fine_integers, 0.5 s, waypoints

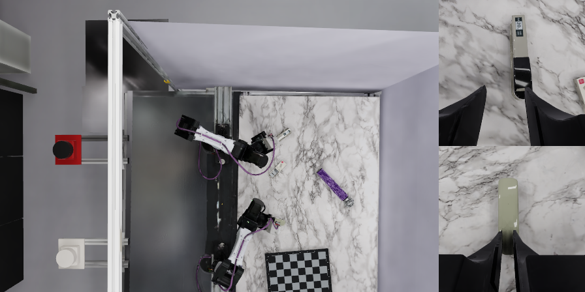R 240 -70 62, 77 -20 -61, -23 -97 2, 12. L 218 322 104, 69 45 -57, 54 -84 0, 48. Camera 52 286 1995, -3 0 -100, 100 1 -3
24034,-7039,6162,26989,-3074,13185,1246,21849,32152,10352,-24713,-7247,-12832,4777

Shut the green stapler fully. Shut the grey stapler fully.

23916,-6993,7266,27121,-2879,13050,1260,21829,32210,10364,-24608,-7241,-12861,4772
